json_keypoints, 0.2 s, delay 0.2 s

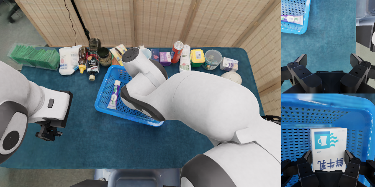R 543 -66 77, -4 -32 -95, -17 -93 32, 60. L 329 250 314, 0 1 -100, -100 0 0, 85. Camera 231 -21 843, 37 3 -93, 7 -100 0
{"right": {"points": [547.1, -26.9, 190.9, 549.5, -28.7, 64.5, 535.9, -102.7, 90.3]}, "left": {"points": [329.2, 249.7, 434.4, 276.6, 250.3, 314.5, 381.5, 250.4, 314.3]}}

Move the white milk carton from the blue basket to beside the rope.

{"right": {"points": [544.9, -26.6, 279.4, 543.8, -32.5, 155.2, 533.6, -93.5, 175.2]}}
